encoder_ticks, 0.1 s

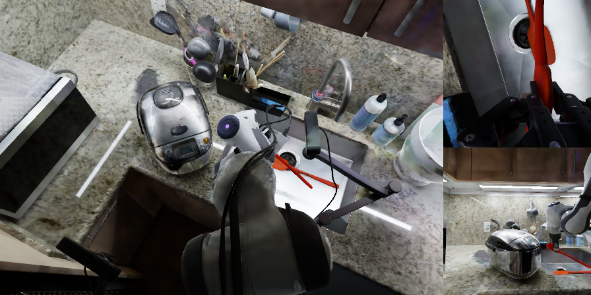R joints -2 35 -34 -116 -23 157 -14, 507 -408 61, -6 -48 -88, -10 88 -47, 15. Camera 245 -1 1008, 34 -27 -90, -62 -78 0
2028,2447,1666,725,1786,3839,1889,15

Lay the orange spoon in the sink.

2005,2516,1686,764,1770,3801,1844,0
